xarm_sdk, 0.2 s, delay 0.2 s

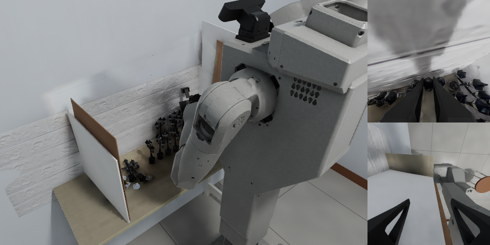R 273 -315 409, 0 2 -100, -100 1 0, 89. L 616 -164 133, 76 -21 -61, -27 -96 0, 20. Camera -420 715 965, 63 -53 -56, -65 -76 0
right.set_servo_cartesian([273.0, -315.3, 409.5, -179.8, 1.2, -90.6])
right.set_gripper_position(845)
left.set_servo_cartesian([616.2, -164.1, 133.3, 180.0, -52.2, -15.7])
left.set_gripper_position(188)

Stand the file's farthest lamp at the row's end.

right.set_gripper_position(844)
left.set_servo_cartesian([612.2, -165.7, 146.1, 180.1, -52.2, -15.7])
left.set_gripper_position(70)
